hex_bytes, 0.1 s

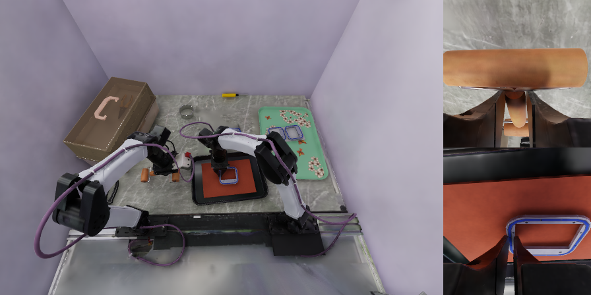R 12 839 350, 2 100 -3, 100 -2 6, 8. L -216 771 332, 29 96 0, 5 -1 -100, 23. Camera 862, 2 86 50, 100 -2 0

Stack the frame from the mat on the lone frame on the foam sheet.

8308607908007FD75CFFF800800800800800800FFF
